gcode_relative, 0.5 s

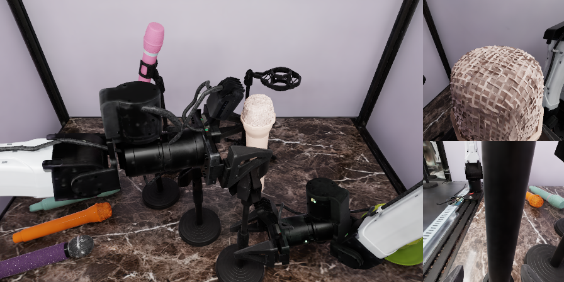R 143 -64 124, -10 98 -17, 99 10 -1, 55. L 173 -78 366, 31 -95 -8, -95 -30 -10, 69. Camera -171 -21 648, 77 2 -64, 2 -100 -1

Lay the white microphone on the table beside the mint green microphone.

T1 G91 G1 X0.6 Y-0.4 Z0.2 A-0.2 B-0.1 C0.4 S13.3
T2 G91 G1 X0.1 Y-0.7 Z-0.6 A0.1 B-0.1 C0.0 S28.1
